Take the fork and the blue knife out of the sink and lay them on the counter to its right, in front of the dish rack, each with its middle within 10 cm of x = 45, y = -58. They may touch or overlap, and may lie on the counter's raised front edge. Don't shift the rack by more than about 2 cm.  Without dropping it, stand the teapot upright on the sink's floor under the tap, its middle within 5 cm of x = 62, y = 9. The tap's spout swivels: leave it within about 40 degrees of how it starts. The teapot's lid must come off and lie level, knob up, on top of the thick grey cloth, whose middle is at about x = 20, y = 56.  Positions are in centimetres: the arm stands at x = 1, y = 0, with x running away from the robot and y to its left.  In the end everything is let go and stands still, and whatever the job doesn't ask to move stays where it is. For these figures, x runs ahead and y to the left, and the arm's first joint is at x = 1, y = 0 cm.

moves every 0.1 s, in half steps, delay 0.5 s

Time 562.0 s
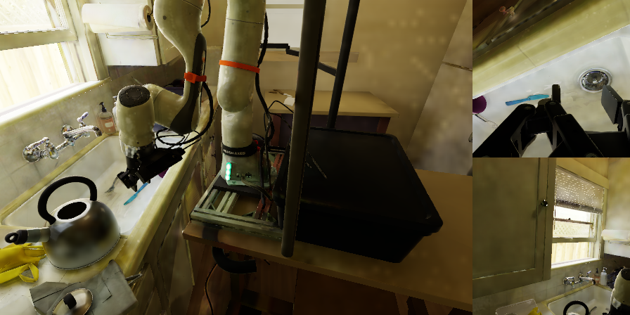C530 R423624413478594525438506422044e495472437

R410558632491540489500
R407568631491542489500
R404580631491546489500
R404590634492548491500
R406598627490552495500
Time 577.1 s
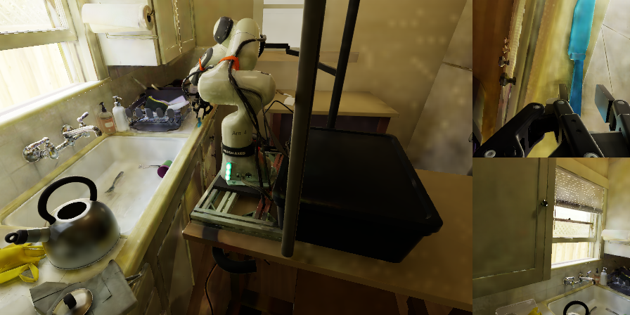C530 R443645615473596497405473485031e506521524

R544424447
R548408412
R533416362
R514430328
R496446304
R486454294
R474460296
R470462303e458386386
R454466316502504493500e437398388
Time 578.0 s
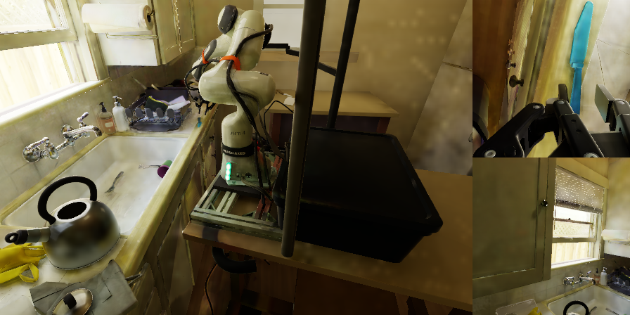C530 R448634607473596498405473485031e511511518

R443468328504506489500
R425474346504510483500
R409476362506512479500
R391484383506512476500
R382490404508512478500
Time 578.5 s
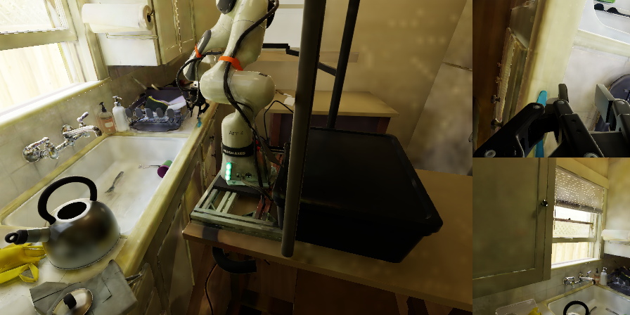C530 R440629575471596496406471484031e510494504

R377502420508512478500
R374514431506510479500
R373532440506510482500
R367548445504510483500
R367570448505508490500
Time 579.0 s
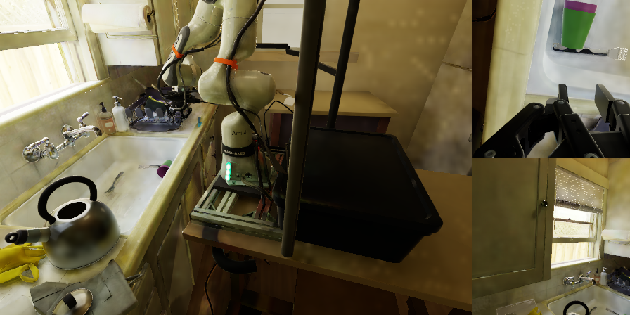C530 R421627548480598496403480489031e494485493

R364586450506506498500
R368602455507504502506e379586518
R367610458508502506506e376596511
R368620462508502506509
R370624464509502508500
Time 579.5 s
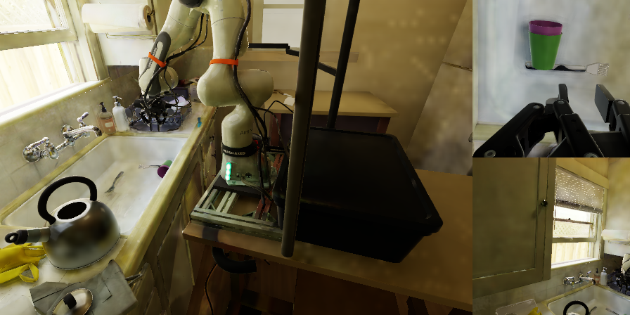C530 R396630532491600502401491493031e476488490

R372632469509502508505
R375638473511502509500
R387634481509502508500
R396630489508500506500
R412618498505500506500
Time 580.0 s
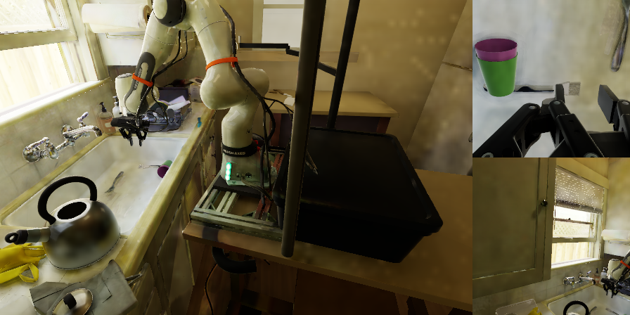C530 R373647521491599507401491495039e456502491

R421608506504500505500
R445576512
R463548513
R479524510
R488508508
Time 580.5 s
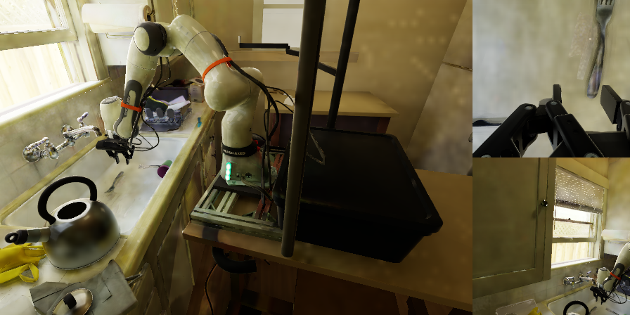C530 R354669514488598513401489496043e438522487

R493502504
hold
R502504499
R505506496
R503504497
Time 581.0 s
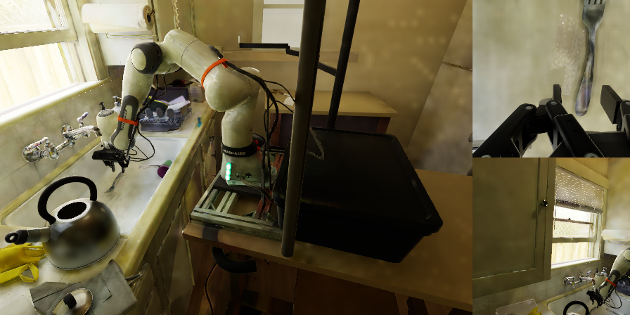C530 R347680515486598514401487496043e433535487

hold
hold
hold
hold
R493516501
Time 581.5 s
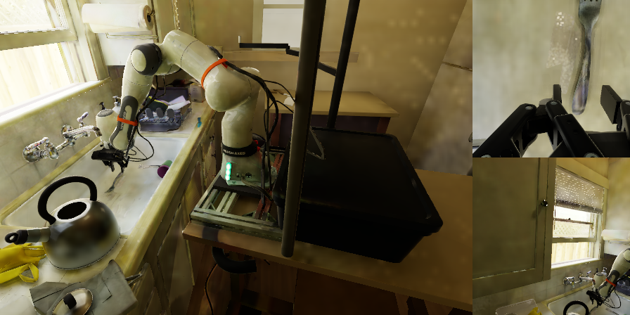C530 R346681516486598514401486496043e432536487

R484534503498498501500
R478550505
R474556504
R474550504498496501500
R476542502
R479534502
R483524501
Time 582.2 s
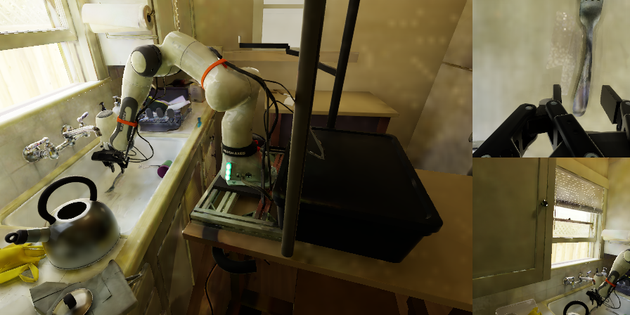C530 R345682516486598514401487496043e432538487

R487520500
R489518499
R492514499498496501495
R493510498497496500495
R495506497497496500489
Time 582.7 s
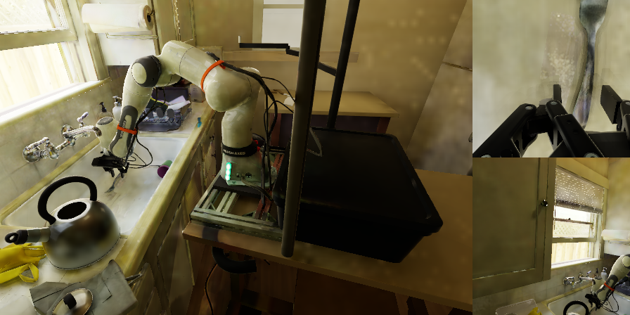C530 R343690517486598515401487495043e431547487

R495504497497496500493
R496502495496498501488
R496504495496498501493
R499504496496498501488
R500504497497500500493
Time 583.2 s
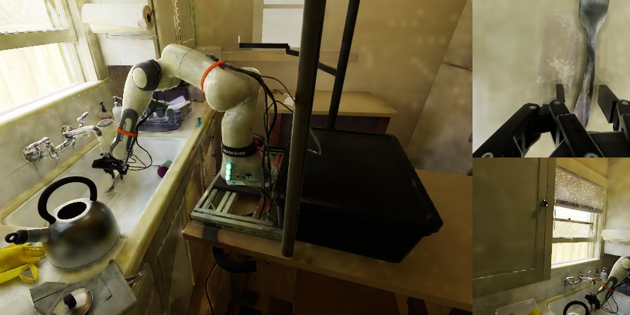C530 R342693517486598515401487495036e431551487

R502502499498500501486
R500502500498500501491
R502502499498500501484
R502502499498500501484
R502504499500500500484
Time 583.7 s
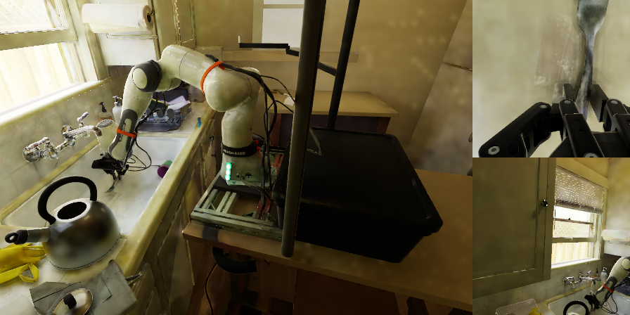C530 R341693517486598514401487494019e431552487

hold
R502498499
R502494499
R502494499
R502494499
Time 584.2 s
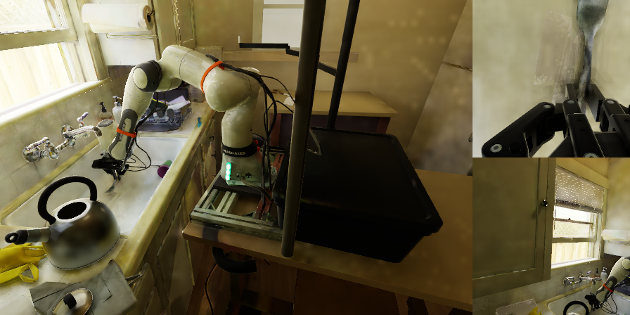C530 R341693517486598513401486494016e431552488

R502494499
R502494499
R502494499
R502494499
R502494499
R502494499
R502494499
R502494499
R502494499
R502494499
R502496499
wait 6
R516470500
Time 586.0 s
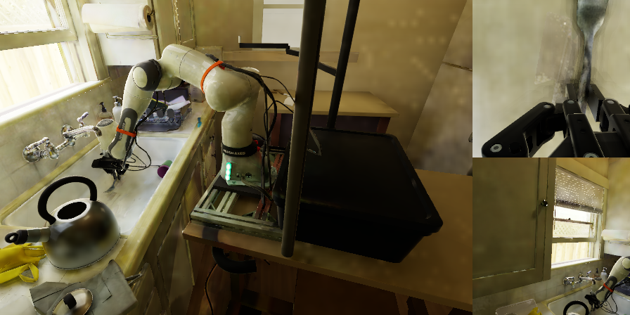C530 R341693517486598513401487493016e431551488

R531438497
R556404498
R577378498500502500490
R600360504498502501490
R620350509497500503490
R635346514
R641346515497498503490
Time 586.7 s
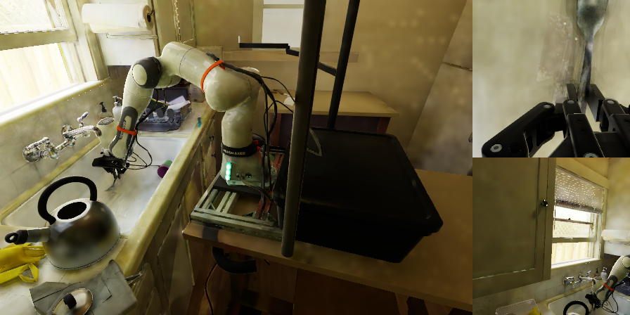C530 R342689517485598513401486493016e432546488

R644350512498496504490
R642354510498494504490e624348492
R645364513498492504490
R646372518498490504490
R651386527498492507490
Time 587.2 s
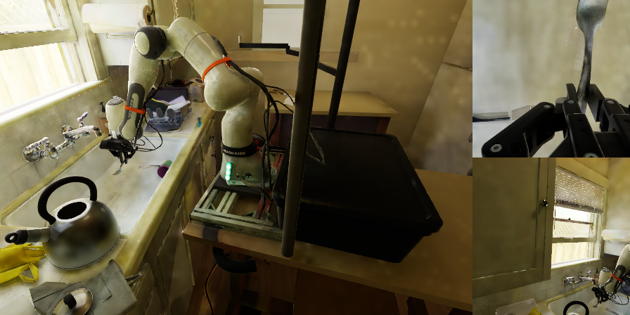C530 R357666521483598514402483495016e440520489

R656398536498492507490
R661420545501492507490
R662436552502492509490
R658462560504492507490
R652480568504492507490
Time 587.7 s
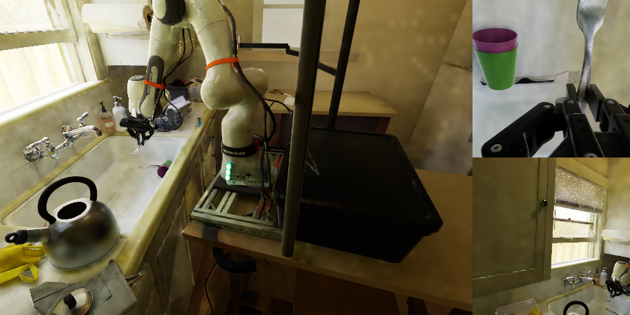C530 R383643526480597512402480495016e461496490

R636492589505492509490
R620498608505492512490
R593500628505494512490
R568502642503494510490e595544563
R541504657502492509490e582556572
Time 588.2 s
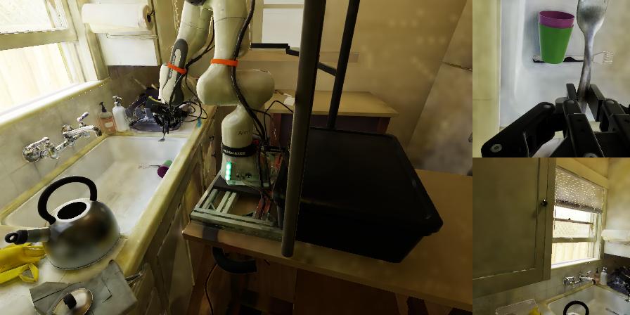C530 R415632535476597511403477494016e486484490

R524506671501492507490
R509504681501494507490
R501506687499494508490
R497508691499496508490
R496510697499496508490
